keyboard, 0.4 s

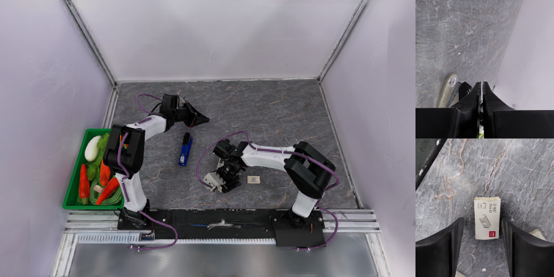R 38 940 301, -41 84 -35, -63 2 78, 49. L -37 845 580, 75 50 43, 43 -87 25, 0. Camera 963, -3 87 49, 100 3 0

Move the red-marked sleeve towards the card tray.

R> x20
